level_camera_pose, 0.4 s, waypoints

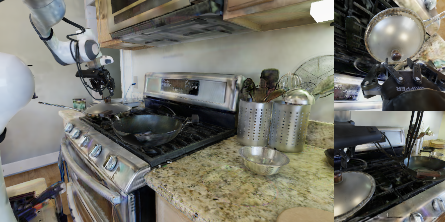R -342 129 1037, 12 92 36, -94 -1 34, 69. Camera 297, 0 21 98, 100 0 0
R415532509512592536406499534069

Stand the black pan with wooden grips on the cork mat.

R436530482530595508426518565056
